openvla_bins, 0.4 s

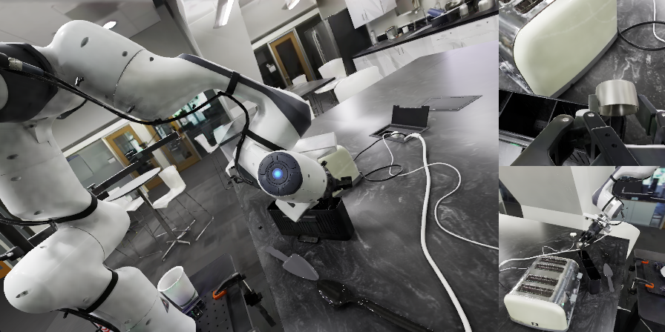R 220 57 661, 51 12 85, 86 -15 -49, 42. Camera 512, -48 -82 -30

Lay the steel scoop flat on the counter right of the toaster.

114 93 102 101 135 138 5
